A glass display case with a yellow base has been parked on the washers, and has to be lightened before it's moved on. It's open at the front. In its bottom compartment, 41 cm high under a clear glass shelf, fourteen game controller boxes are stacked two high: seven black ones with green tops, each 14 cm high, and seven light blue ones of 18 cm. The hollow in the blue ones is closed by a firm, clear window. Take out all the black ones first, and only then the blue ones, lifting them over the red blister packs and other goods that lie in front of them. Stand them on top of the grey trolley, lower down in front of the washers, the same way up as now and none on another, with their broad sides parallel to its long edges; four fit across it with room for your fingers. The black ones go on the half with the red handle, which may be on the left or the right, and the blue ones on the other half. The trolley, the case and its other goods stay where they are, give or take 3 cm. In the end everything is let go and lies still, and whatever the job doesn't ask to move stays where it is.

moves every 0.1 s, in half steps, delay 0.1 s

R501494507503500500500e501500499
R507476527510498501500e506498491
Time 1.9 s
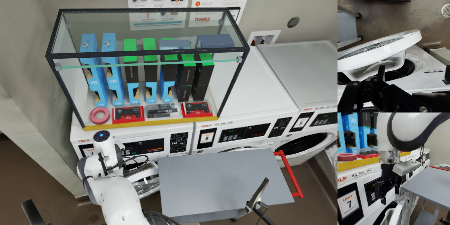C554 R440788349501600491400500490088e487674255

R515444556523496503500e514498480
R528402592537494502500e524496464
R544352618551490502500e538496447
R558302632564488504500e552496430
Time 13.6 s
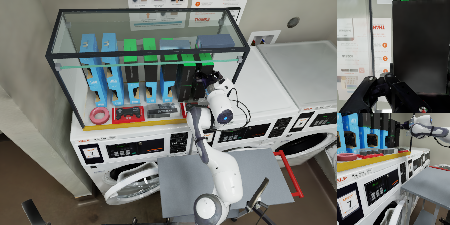C554 R555691460487513598401500487060e554720292

hold
hold
hold
hold
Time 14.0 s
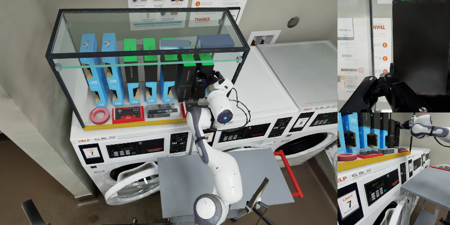C554 R555691460487514598401500487060e553720292

hold
hold
hold
hold
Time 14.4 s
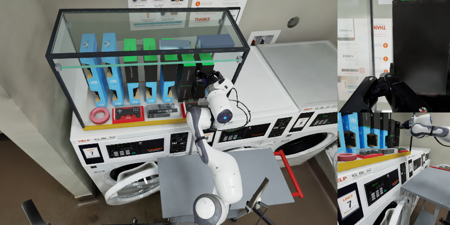C554 R556691460488514598401500488060e553719292

hold
hold
R494500500
R494500500
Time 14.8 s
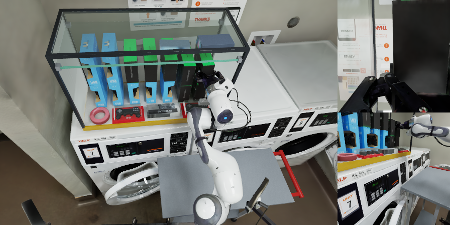C554 R556691460488514598401500488060e553719291

R494500500
R494500500
R494500500
R494500500
R494500500
R496500499
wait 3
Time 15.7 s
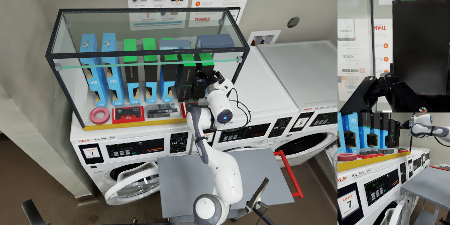C554 R556691460488514598401500488060e553719291

hold
R500490497
R500482494
R501478476
R502476460
R505478443
R508482432500504500490
R508484426
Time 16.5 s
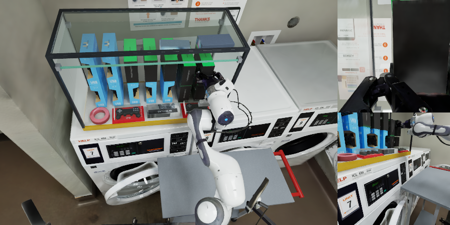C554 R555689456488514598401499488060e555717287

R505488424
R502488421
R502486418
R503484411501504499490
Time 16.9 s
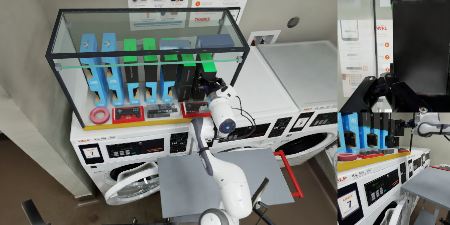C554 R556689445489515598401499489060e558712275

R505482404
R503484422
R502484418501506499490
R501482417501508499490
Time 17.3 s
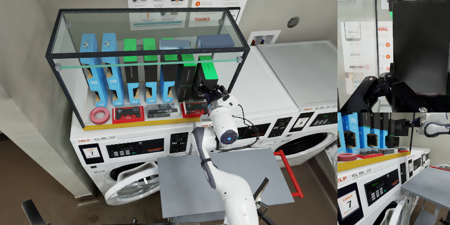C554 R557689432491516598400499491060e559707262

R499480407501508499490
R502480426501508499490
R502482424500510497490
R499480421500512497490
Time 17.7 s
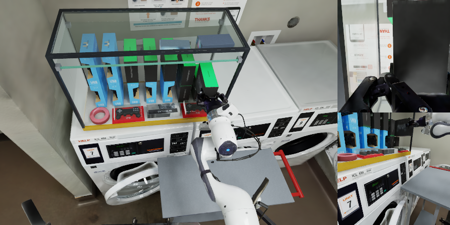C554 R556689420494517598400499494060e556702250

R496478412500516497490
R498480402497520497490
R500486400497524497490
R505488418497522497490
